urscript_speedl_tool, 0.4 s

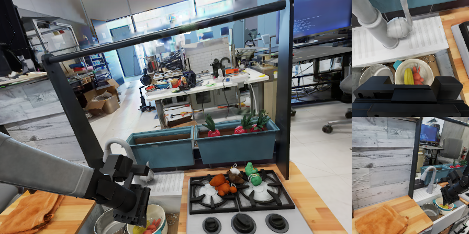R -216 474 358, 15 88 45, 95 0 -32, 40. Camera 573, -8 38 92, 98 20 0

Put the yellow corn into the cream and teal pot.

speedl(in_tool([0.031, -0.005, -0.162, -0.01, 0.01, 0.01]), a=5)
rq_move(34)
